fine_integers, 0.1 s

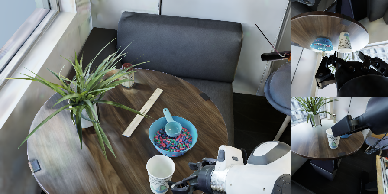R 532 268 140, 71 -30 -64, 39 92 0, 88. Camera 419 827 954, 28 -69 -67, -93 -38 1
53197,26790,14000,4471,22250,-2066,8794

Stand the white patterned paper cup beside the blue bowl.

52639,26500,14116,4553,22311,-2234,8797
